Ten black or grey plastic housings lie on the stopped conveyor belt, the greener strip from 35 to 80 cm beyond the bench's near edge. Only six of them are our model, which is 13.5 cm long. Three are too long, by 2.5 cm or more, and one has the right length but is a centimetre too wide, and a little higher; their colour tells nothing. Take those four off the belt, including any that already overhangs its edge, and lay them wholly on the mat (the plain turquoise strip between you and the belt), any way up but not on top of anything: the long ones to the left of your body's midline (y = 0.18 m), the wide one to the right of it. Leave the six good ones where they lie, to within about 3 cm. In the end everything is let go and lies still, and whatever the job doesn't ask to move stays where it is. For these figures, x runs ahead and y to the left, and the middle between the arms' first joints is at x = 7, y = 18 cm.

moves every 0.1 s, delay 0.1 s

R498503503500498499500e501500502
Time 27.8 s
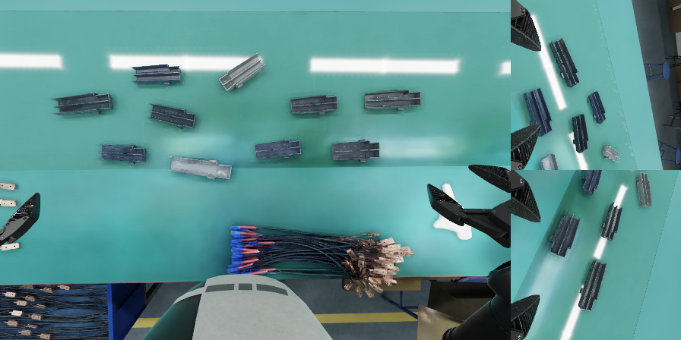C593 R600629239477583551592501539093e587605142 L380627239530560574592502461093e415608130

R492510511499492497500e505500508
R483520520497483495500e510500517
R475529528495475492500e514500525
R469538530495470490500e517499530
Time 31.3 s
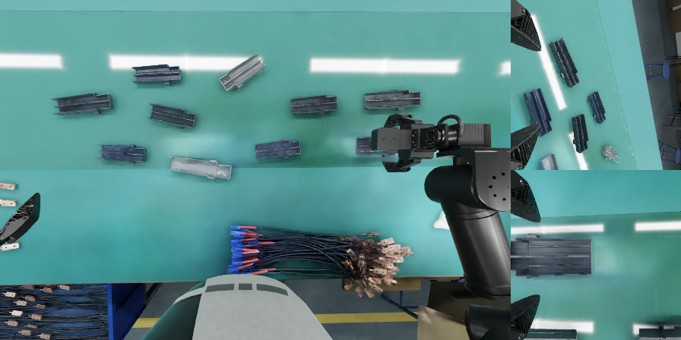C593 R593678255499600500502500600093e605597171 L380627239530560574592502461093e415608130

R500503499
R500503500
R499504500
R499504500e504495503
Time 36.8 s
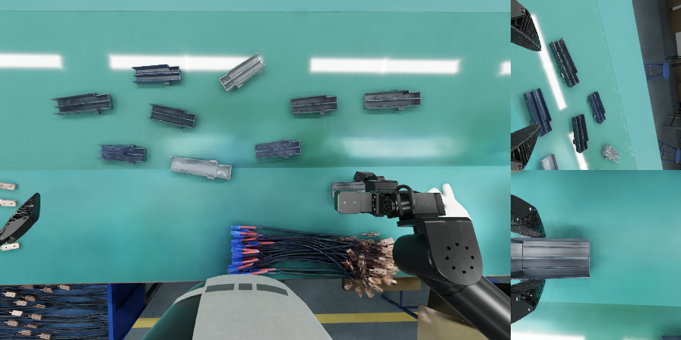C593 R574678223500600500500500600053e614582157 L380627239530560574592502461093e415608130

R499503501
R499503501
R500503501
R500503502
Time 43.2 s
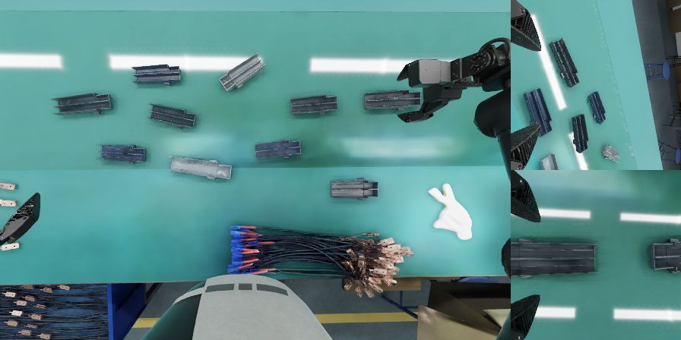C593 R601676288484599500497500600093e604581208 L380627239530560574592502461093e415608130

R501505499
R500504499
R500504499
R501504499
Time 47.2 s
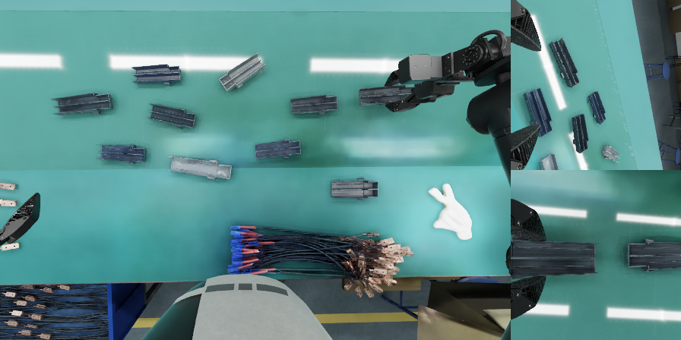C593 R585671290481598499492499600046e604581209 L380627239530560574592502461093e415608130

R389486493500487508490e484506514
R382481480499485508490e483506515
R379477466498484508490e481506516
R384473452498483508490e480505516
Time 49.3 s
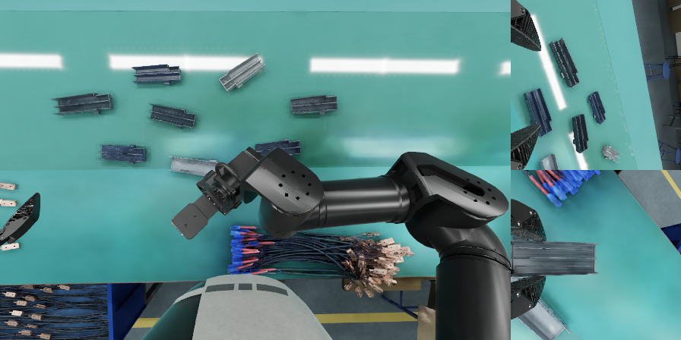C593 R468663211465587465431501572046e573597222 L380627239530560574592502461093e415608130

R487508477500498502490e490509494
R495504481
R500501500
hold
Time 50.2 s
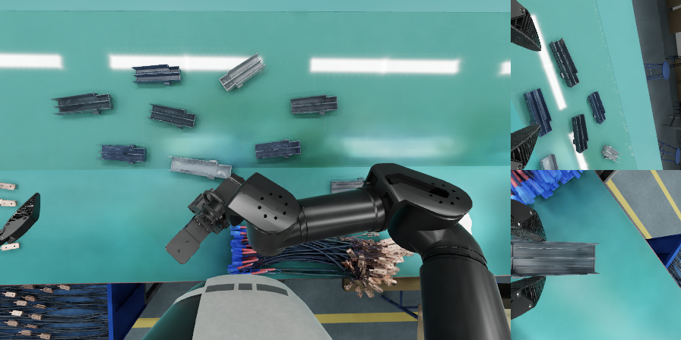C593 R464668205464587465430499571046e569601219 L380627239530560574592502461093e415608130

R501512499
R501511499
R501508499
R501508499
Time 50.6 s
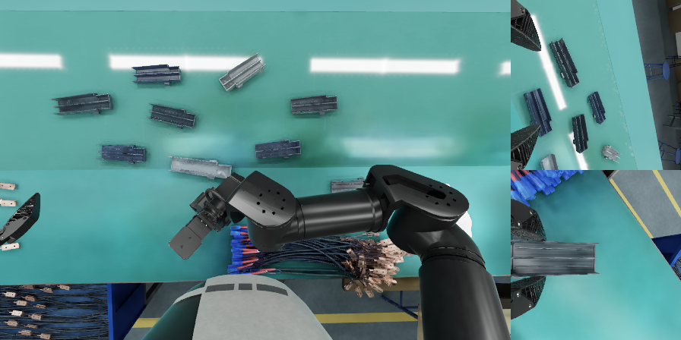C593 R464671206464587465430500571046e569602218 L380627239530560574592502461093e415608130

R500508498
R501508498
R500507498
R501508499
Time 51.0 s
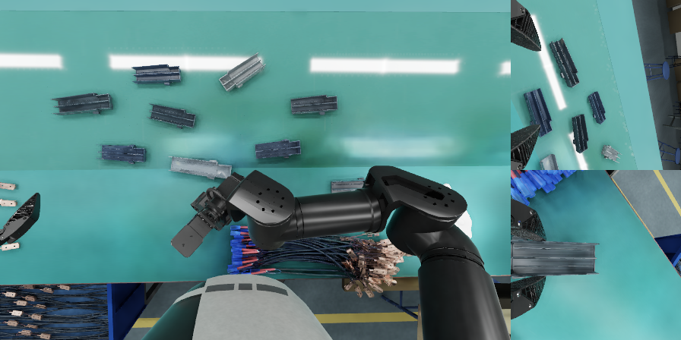C593 R464673205464586465430499571046e569602217 L380627239530560574592502461093e415608130

R501508499
R502508500
R502507499
R502506499
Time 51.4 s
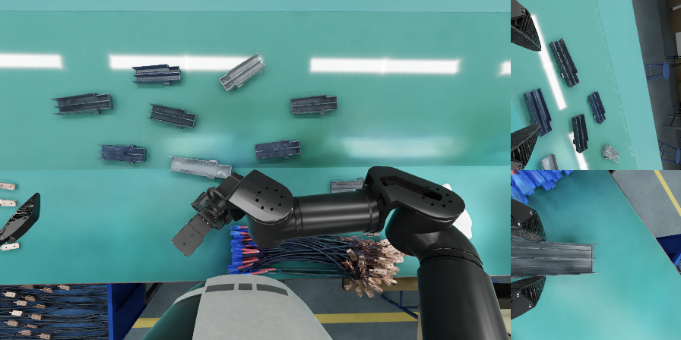C593 R464675205464586465430499571046e569603217 L380627239530560574592502461093e415608130

R502506499
R502506500
R502507500
R502507499
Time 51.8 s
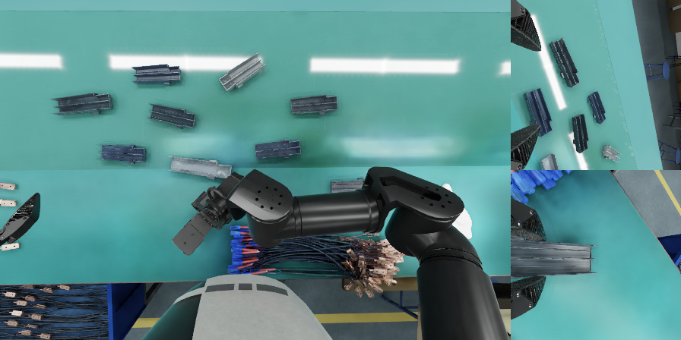C593 R464676205464586465429499571046e569603217 L380627239530560574592502461093e415608130

R502506499
R502506499
R502507499
R502507500
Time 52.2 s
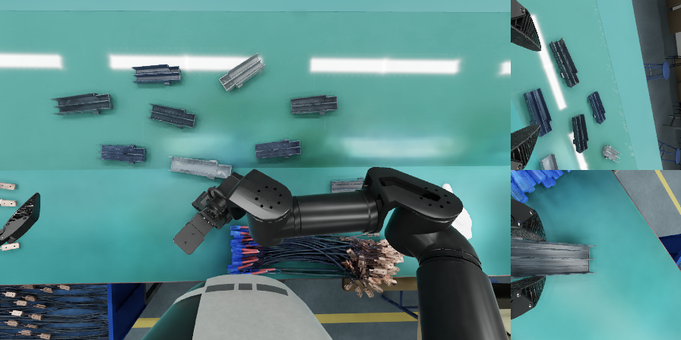C593 R463677205464586465429499571046e568603217 L380627239530560574592502461093e415608130

R502507500
R502507500
R502505501
R503504501
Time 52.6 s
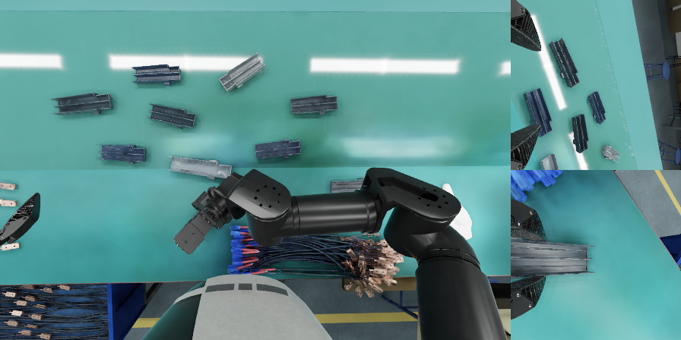C593 R463678205464586465429499571046e568603216 L380627239530560574592502461093e415608130

R503504501
R503504501
R503504501
R503503501
R502503501
R502503501
R502502501
R502502501
R502502501
R502502501
R502502501
R502502501
R502502501
R502502501
R502502501500500499540
R502502501500500499540
R501499500500500500540
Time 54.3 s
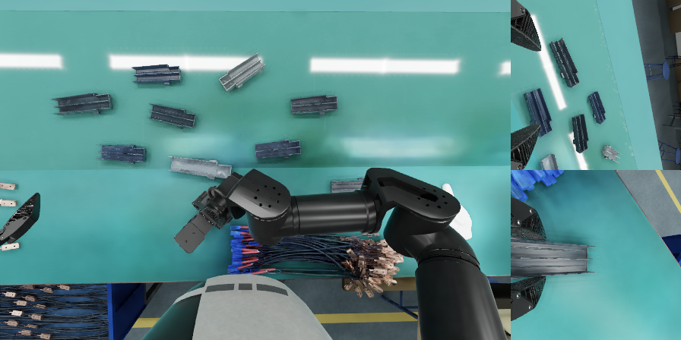C593 R464680206465587465430500571066e568603216 L380627239530560574592502461093e415608130

R498492498500499501525
R498487499500500501511
R498483500
R497481501
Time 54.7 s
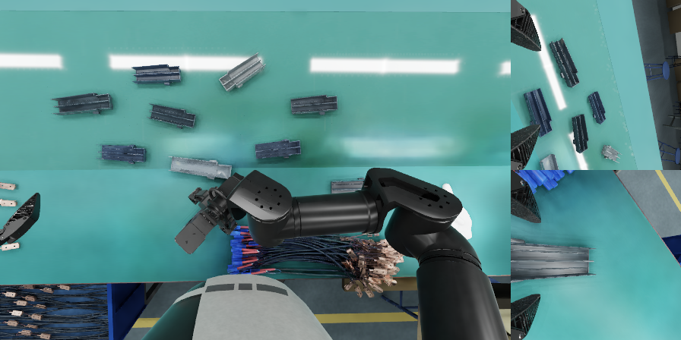C593 R465677205465587465430500571092e569603217 L380627239530560574592502461093e415608130

R497483501
R497489501
R498494500
R498497500
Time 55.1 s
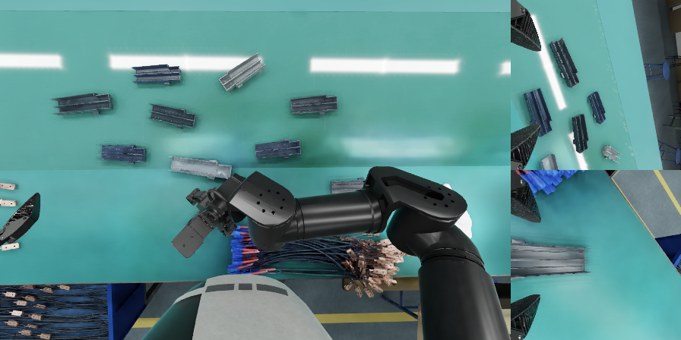C593 R465673205465587465430500571092e569602217 L380627239530560574592502461093e415608130

R498497500
R498497500
R498497500
R498497500
R498498500
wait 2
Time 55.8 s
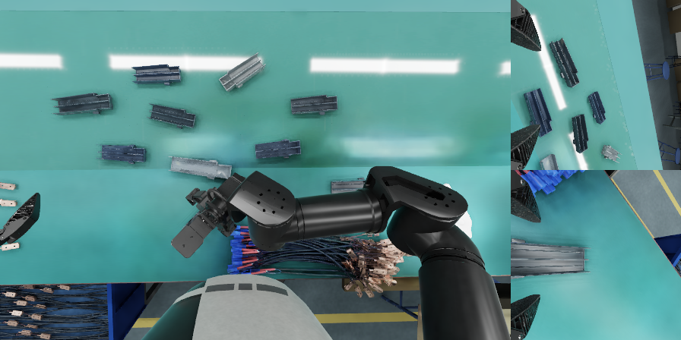C593 R464673205464587465430500571092e569603217 L380627239530560574592502461093e415608130

hold
R495498502499502501500e500502498
R483494509498510505500e501507491
R472490519496521510500e504514480
R469489531495530512500e507519470
R478492544495536511500e509521464
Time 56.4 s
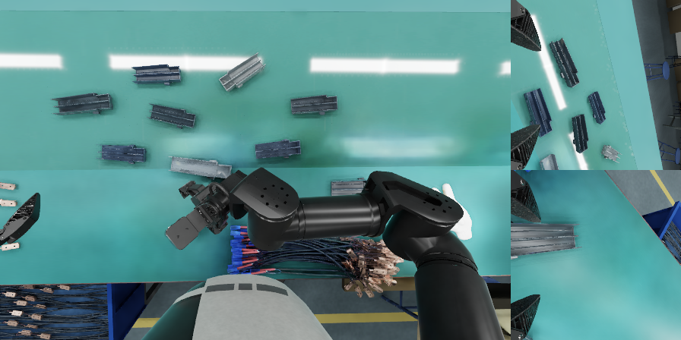C593 R453668217443579478457494590092e570608209 L380627239530560574592502461093e415608130

R493498551494539509500e510520460
R510506552494538506500e511517459
R523513547495534502500e510513462
R527515535496527500500e508509469
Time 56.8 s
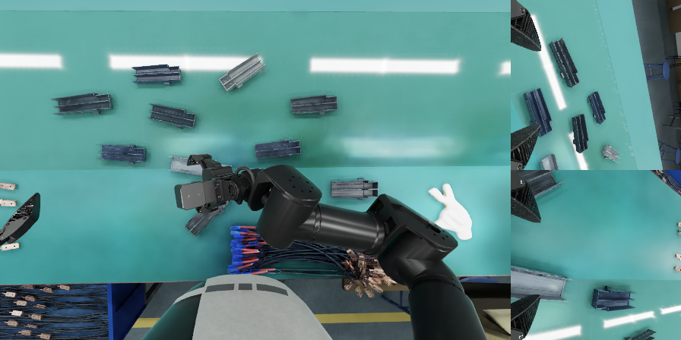C593 R458670237432574506506498600092e573613197 L380627239530560574592502461093e415608130

R521512519497517499500e505505480
R511507506498507499500e503502491
R503502500
hold
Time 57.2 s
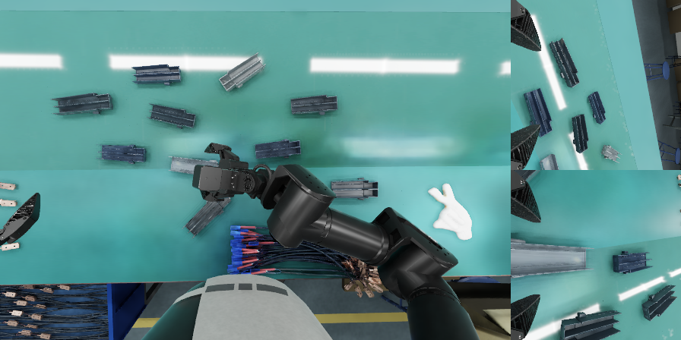C593 R462672240434574511516500599092e574615191 L380627239530560574592502461093e415608130

R501502499
R501502499
R501502499
R501502499
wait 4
R498502500
R496504500
R494504500
R494502500
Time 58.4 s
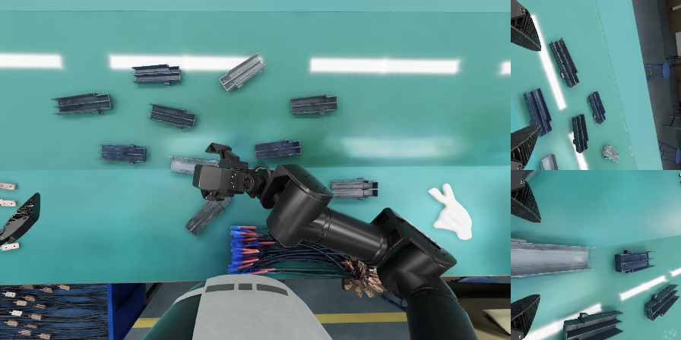C593 R461674240434574511517501599092e573615191 L380627239530560574592502461093e415608130

R496502500
R496502501
R496503501
R496502500
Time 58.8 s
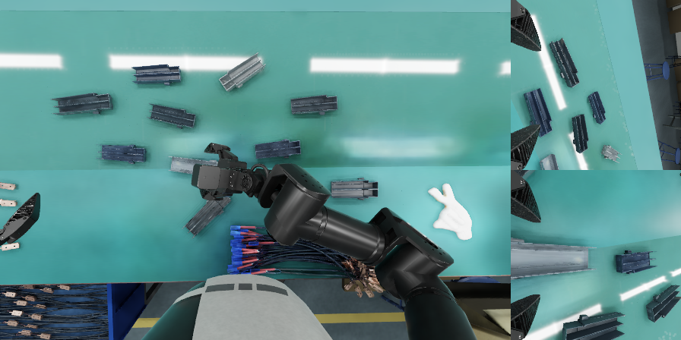C593 R460676240434574511517501599092e572615191 L380627239530560574592502461093e415608130

R496501500
R497501500
R497501500
R497502500
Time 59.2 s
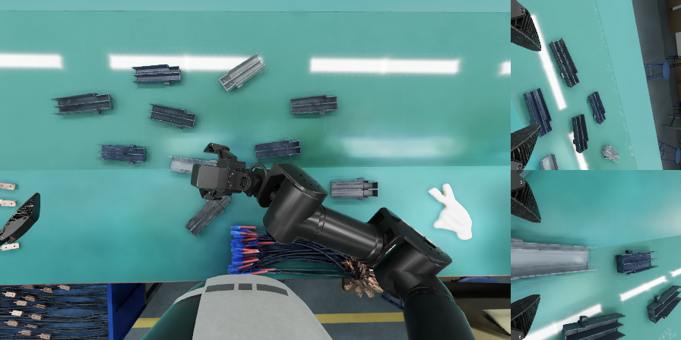C593 R460677241434574511517500599092e572616191 L380627239530560574592502461093e415608130

R496502500
R496501500
R497501500
R497501500
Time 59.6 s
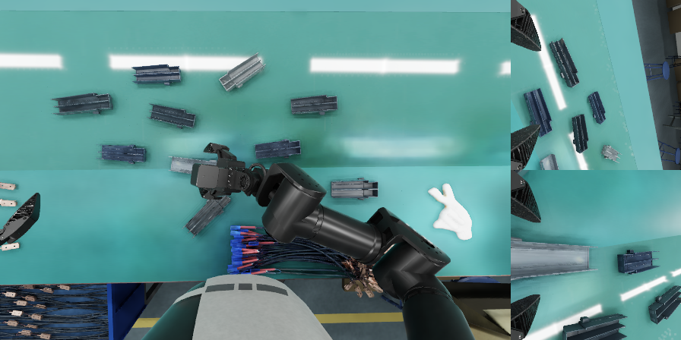C593 R460678241434574511517500599092e571616191 L380627239530560574592502461093e415608130

R497501500
R496501499
R496501499
R497501499
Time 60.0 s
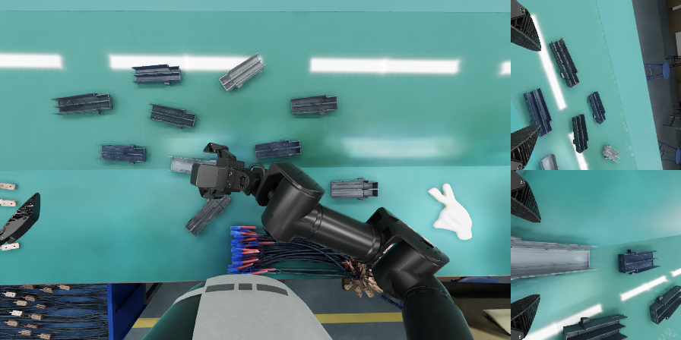C593 R459679241434574511517500599092e571616191 L380627239530560574592502461093e415608130

R498500499
R498500499
R498499499
R498499499
R498499499
hold
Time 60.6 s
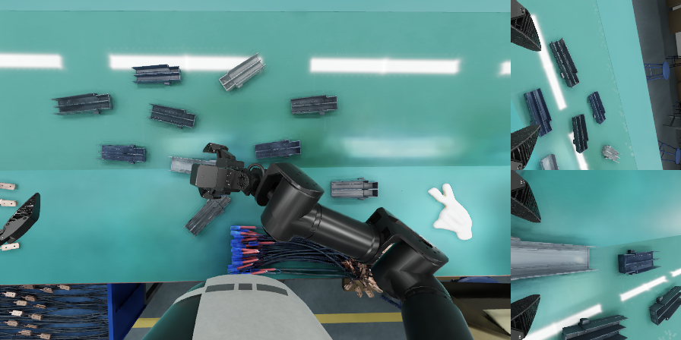C593 R459679241434574511517500599092e571616191 L380627239530560574592502461093e415608130

hold
hold
R499500500500500500460
R500500500500500500460
R500500500500500500460
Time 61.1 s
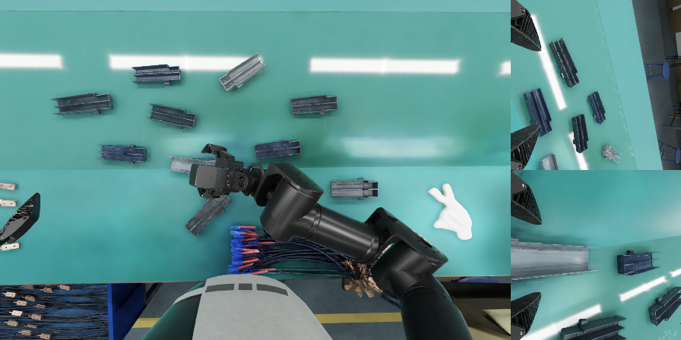C593 R458679241434574511517500599070e570616191 L380627239530560574592502461093e415608130

R501500501500500500460
R501500501500500500460
R500500501500500500460
R501500501500500500460
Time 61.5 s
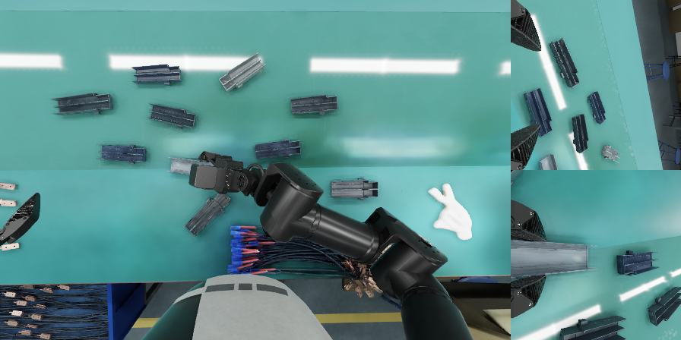C593 R458679241434574511517500599044e570616191 L380627239530560574592502461093e415608130

R501500500500500500460
R501500500500500500460
R500494500
R500488500
R499483501
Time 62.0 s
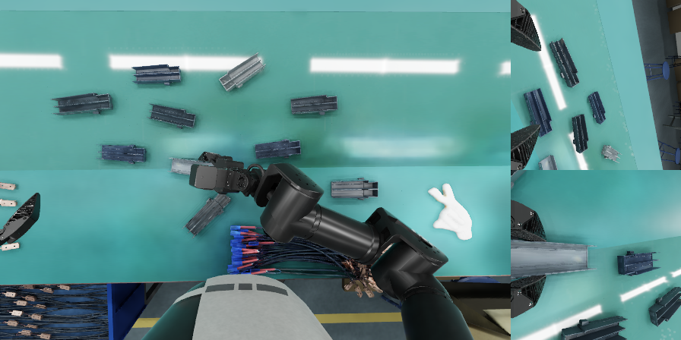C593 R459677240434574511517501599044e571616191 L380627239530560574592502461093e415608130

R499485502
R499491502
R500496502
R500498501
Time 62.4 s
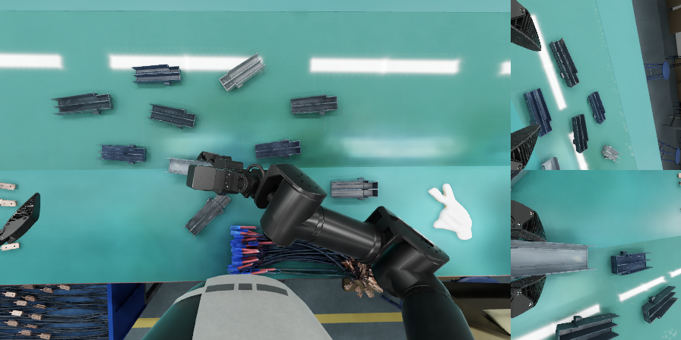C593 R459674240434574511517500599044e571615192 L380627239530560574592502461093e415608130

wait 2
R495498499501499501490e499499504
R482496492501497502490e495497512
R467494483500494503490e489495523
R458493475500491504490e484491533
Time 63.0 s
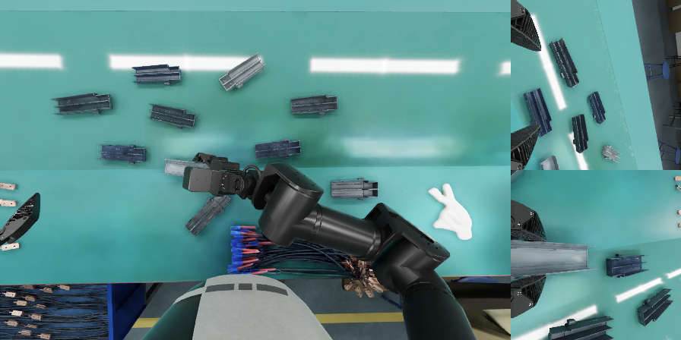C593 R452672237432572508513501599044e569614197 L380627239530560574592502461093e415608130

R459496473501491503490e483486538
R468504473501492500490e482483540
R479509477501493497490e482480538
R490513484501495495490e484480534
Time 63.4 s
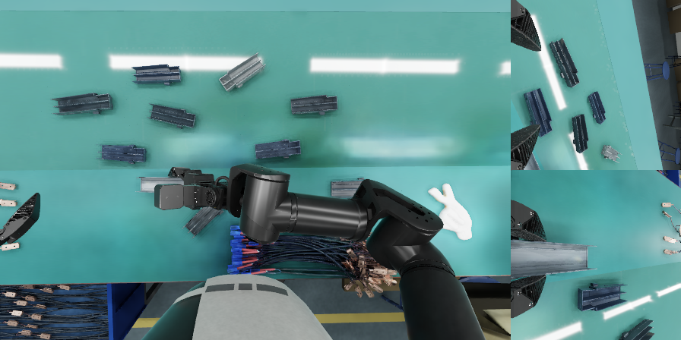C593 R438672227430571501503502600044e564609211 L380627239530560574592502461093e415608130

R497513492502497495490e488483526
R501510497502498497490e493488516
R501505499e497495507
hold
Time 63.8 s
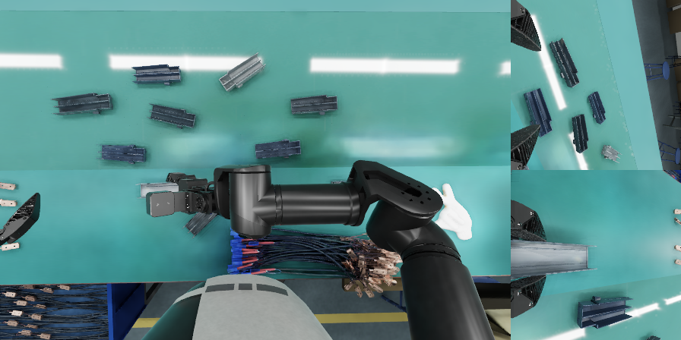C593 R437676225433574500500500600044e560604219 L380627239530560574592502461093e415608130

hold
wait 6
R500502500
R500503500
R500503499
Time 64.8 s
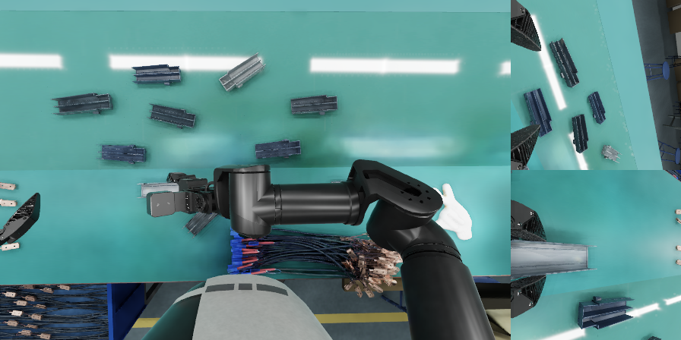C593 R437676225433574500500500600044e560603219 L380627239530560574592502461093e415608130

R500503498
R500503498
R500504498
R500504497
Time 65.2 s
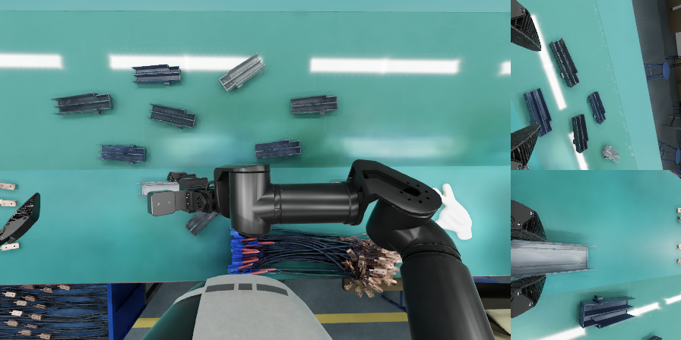C593 R437677226433574501500499600044e560604219 L380627239530560574592502461093e415608130

R500504497
R501503497
R501501497
R500501497
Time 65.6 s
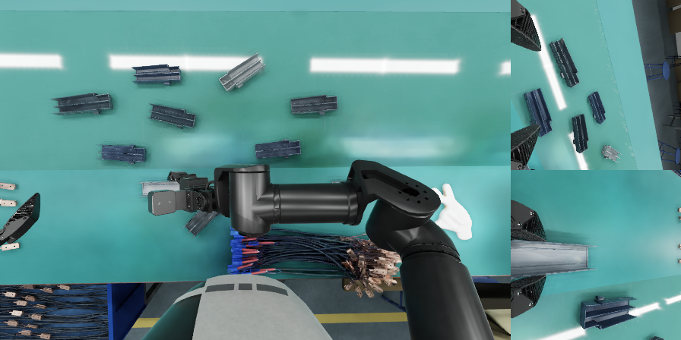C593 R437678226433574501500499600044e560604219 L380627239530560574592502461093e415608130

R500501497
R501501497
R501501498
hold
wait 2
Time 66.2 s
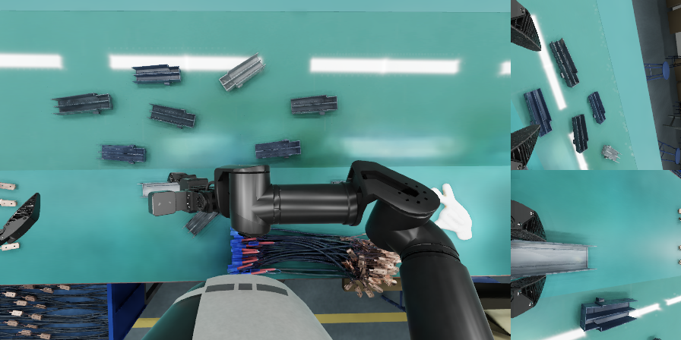C593 R437678225433574500500500600044e560604219 L380627239530560574592502461093e415608130

hold
R500500500500500500540
R500499500500500500540
R500497500500500500540
R500495500500501500528
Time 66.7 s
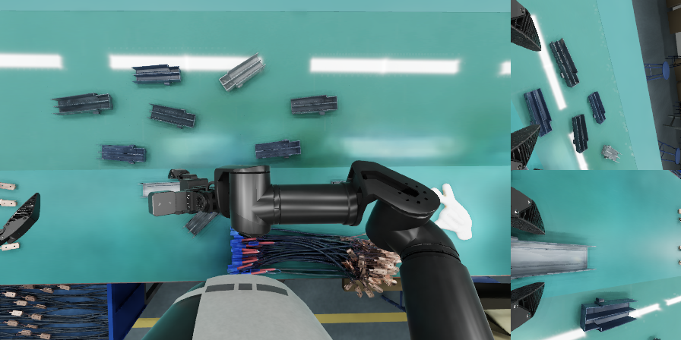C593 R437678224433574500500500600083e560604219 L380627239530560574592502461093e415608130

R500490502500501500513
R499485502500500500506
R499483504
R498484505
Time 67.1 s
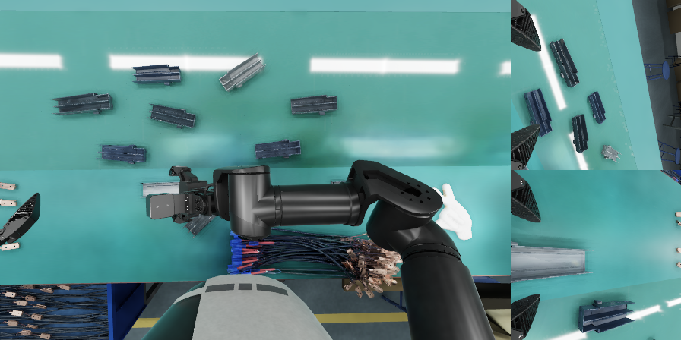C593 R437674224433574499500501600092e560603219 L380627239530560574592502461093e415608130

R499491505
R499496504
R500498504
R500498504
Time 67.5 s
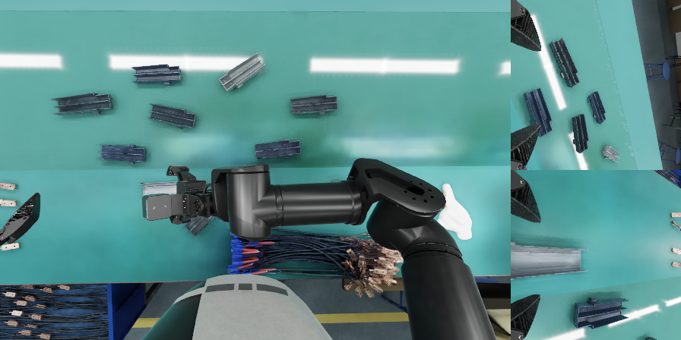C593 R437672224433574499500501600092e560603220 L380627239530560574592502461093e415608130

R500498504
R500499504
R500499502
hold
hold
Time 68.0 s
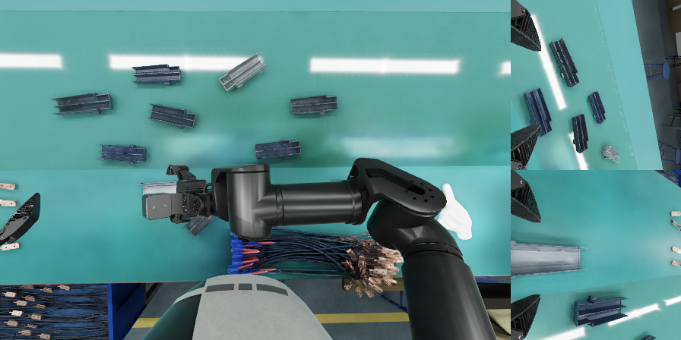C593 R437671225433574500500500600092e563603219 L380627239530560574592502461093e415608130

hold
R503498503499501501500e504501498
R513493510498502502500e517501495
R527486519496503504500e533500490
R541479527495504505500e547497484
R556474534496505505500e557493478
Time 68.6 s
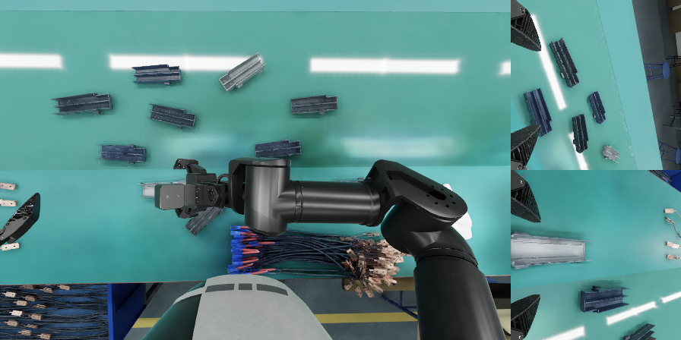C593 R448666231430571499503505600092e573601215 L380627239530560574592502461093e415608130

R568470535498504504500e562486473
R577469532e563479470
R579468525503500499500e559473469
R576471517505498496500e551470470
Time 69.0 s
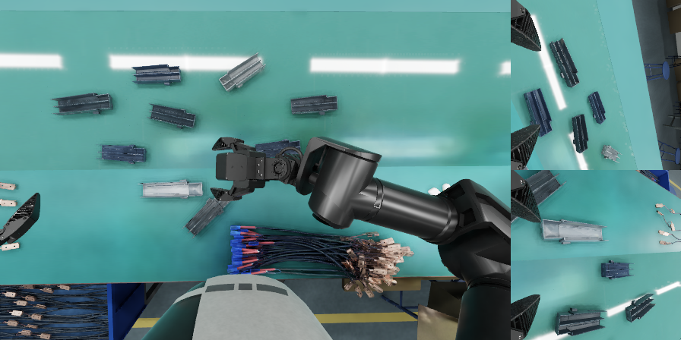C593 R482652243429570500505504600092e598592203 L380627239530560574592502461093e415608130

R565474507505496495500e541470474
R550480502504496495500e530474480
R530488499502497497500e517483487
R512496498e507493494
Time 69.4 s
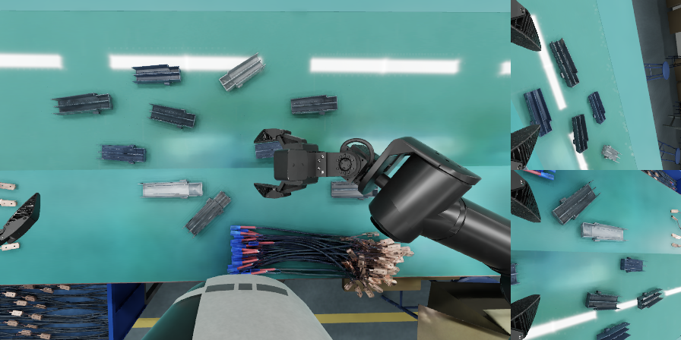C593 R499646244433574501501500600092e608585196 L380627239530560574592502461093e415608130

R502500498
R499501498
R499501498
R499501498
R499501498
R499501498
R499501498
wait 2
L500501503e499501502
L502505510501502500500e496504508
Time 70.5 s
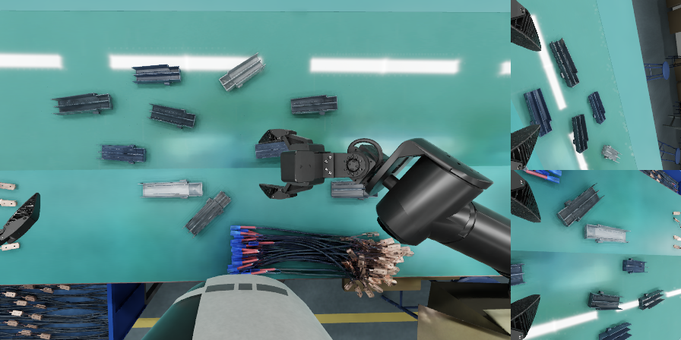C593 R500646244433574500500500600092e610583195 L380627239530560574592502461093e414608131

L504511522502506499500e492508517
L508517533502509499500e487512526
L513522542501511499500e484514534
L519525550501514500500e483514541
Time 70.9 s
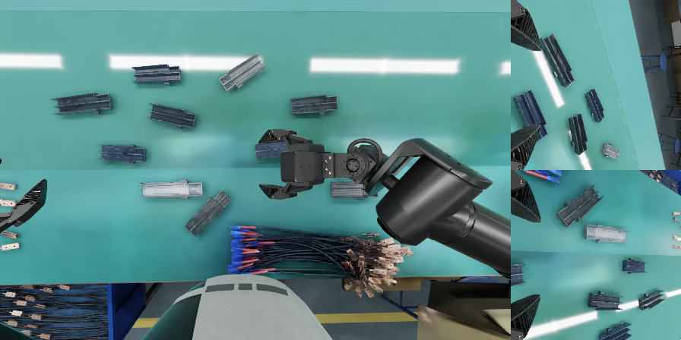C593 R500646244433574500500500600092e610583195 L383634250537559572588503452093e411611140

L523528556500517502500e480512547
L528531558499519504500e479509551
L531533557497521507500e479505554
L530535552495523510500e478500556
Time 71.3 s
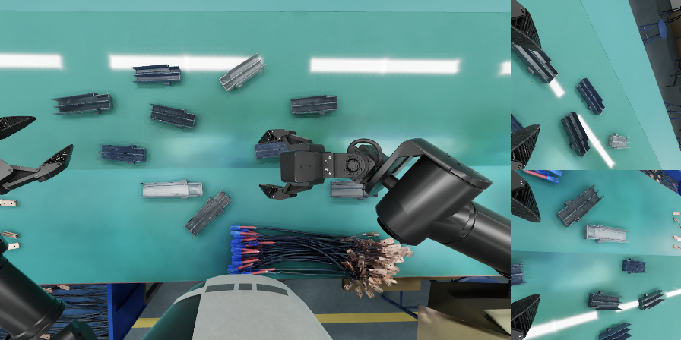C593 R500646244433574500500500600092e610583195 L393646272550563559572508431093e404615159

L525535546494523513500e478494557
L517536538492523515500e479489555
L508535529490523517500e479485552
L495532520489521519500e480481548
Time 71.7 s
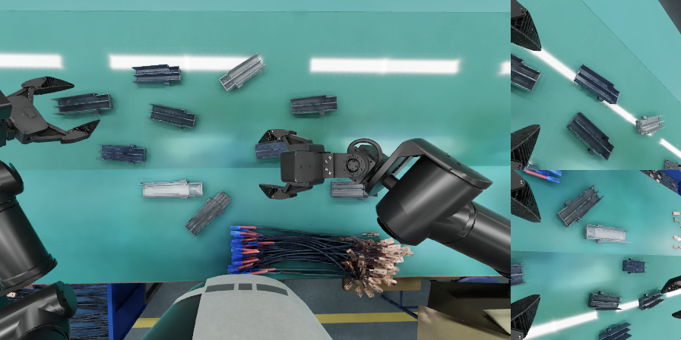C593 R500646244433574500500500600092e610583195 L400663287548581532540512409093e395610183

L482529511489519520500e482479542
L472524504489516520500e484478536
L464519498489513519500e485478530
L462513494489511517500e487479525
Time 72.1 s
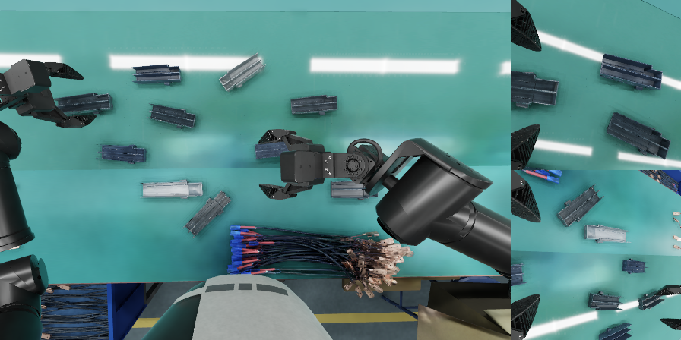C593 R500646244433574500500500600092e610583195 L388672289528595511517507402093e390603197

L464508492490508514500e490482520
L471504494493506510500e493486514
L482502496496504506500e496492508
L492501498498501503500e498497503
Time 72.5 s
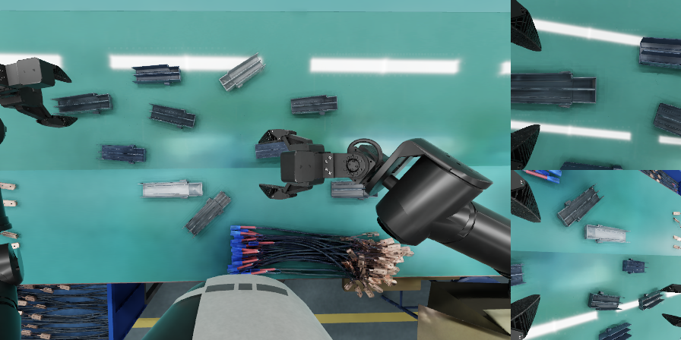C593 R500646244433574500500500600092e610583195 L378673287516599502509501400093e387598202

hold
hold
hold
hold
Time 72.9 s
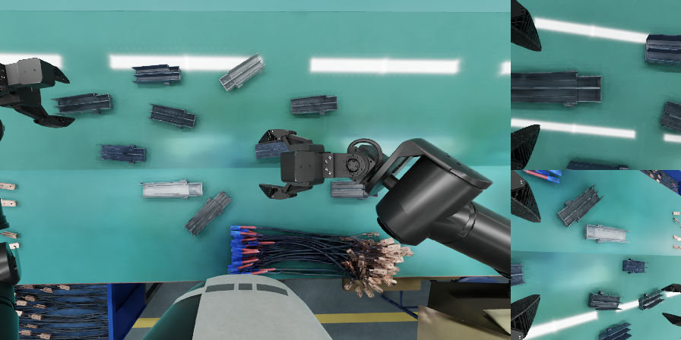C593 R500646244433574500500500600092e610583195 L378674287515599502509500400093e387598203

L501502500
L501505500
L502506500
L502506500
L502505501
L501505500
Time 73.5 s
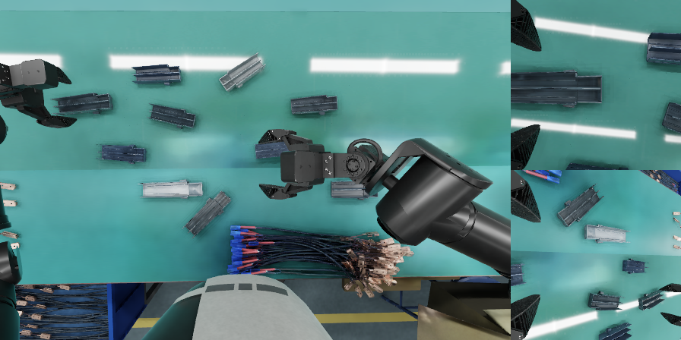C593 R500646244433574500500500600092e610583195 L378676287515599502509500400093e387598203

L501504500e497497500
L501504500e496496500
L500504499
L500504499
